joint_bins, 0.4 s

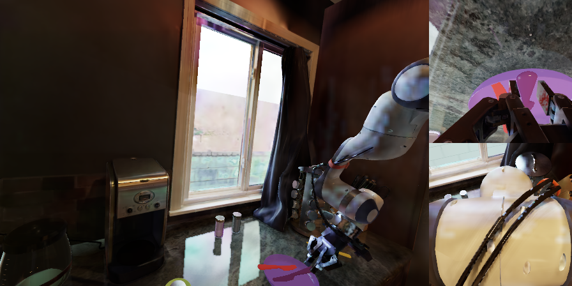R joints 17 5 -41 -158 71 141 -154, 349 -66 41, 25 49 -84, -90 43 -2, 29. Camera 41 577 528, 86 -51 -10, -50 -86 8

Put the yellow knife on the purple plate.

128 112 125 123 108 134 146 95
